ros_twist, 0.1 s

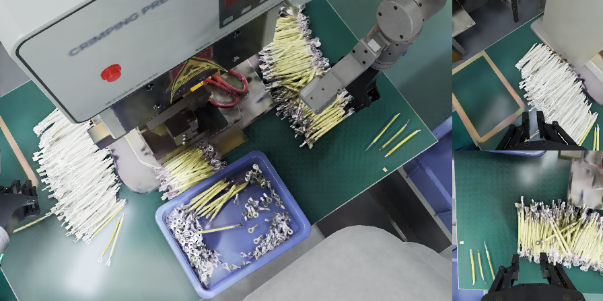R 290 -277 98, -3 25 -97, 99 10 0, 29. L 457 233 114, 51 -40 -76, -59 -81 2, 12. Camera 138 61 1070, 19 -13 -97, -57 -82 0

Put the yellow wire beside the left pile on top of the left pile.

right_twist: {linear: {x: 0.000, y: 0.000, z: 0.000}, angular: {x: 0.00, y: 0.00, z: 0.00}}
right_gripper: {position: 0.030}
left_twist: {linear: {x: -0.021, y: 0.040, z: -0.050}, angular: {x: 0.31, y: 0.27, z: -0.56}}
left_gripper: {position: 0.011}
